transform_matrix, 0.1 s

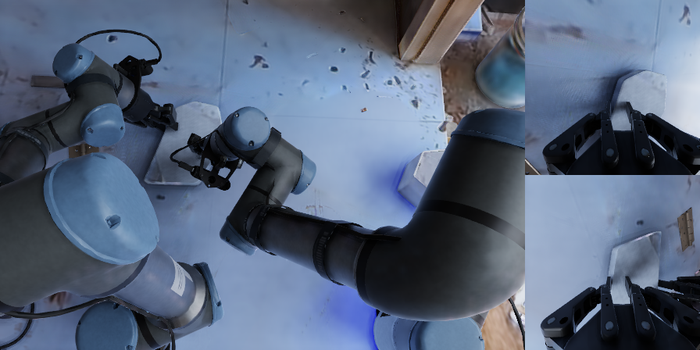R 393 169 42, 12 37 -92, 30 87 39, 31. L 476 276 39, 0 -36 -93, -2 -93 36, 33. Camera 74 16 973, 29 2 -96, 3 -100 -1
right matrix: -0.948 0.295 0.123 0.393 0.320 0.871 0.373 0.169 0.003 0.393 -0.920 0.042; gripper: 0.031
left matrix: 1.000 -0.018 0.002 0.476 -0.016 -0.932 -0.362 0.276 0.008 0.362 -0.932 0.039; gripper: 0.033

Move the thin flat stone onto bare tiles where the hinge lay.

right matrix: -0.960 0.256 0.110 0.393 0.278 0.880 0.384 0.185 0.002 0.399 -0.917 0.047; gripper: 0.030
left matrix: 1.000 0.017 0.011 0.469 0.020 -0.929 -0.370 0.288 0.004 0.371 -0.929 0.040
